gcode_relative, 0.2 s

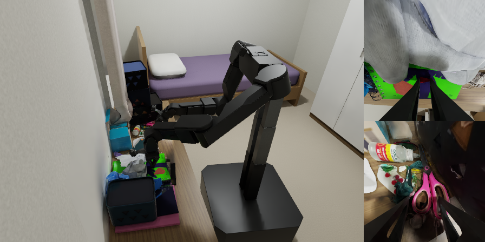R 529 -192 16, 66 -12 -74, -18 -98 0, 60. L 551 199 48, 0 5 -100, 13 -99 -5, 20. Camera 496 1074 904, -9 -82 -56, -99 11 0

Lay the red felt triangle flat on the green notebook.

T1 G91 G1 X0.6 Y1.0 Z-0.6 A0.1 B0.0 C-0.1 S60.7
T2 G91 G1 X0.3 Y0.8 Z0.1 A0.0 B0.0 C0.0 S15.8
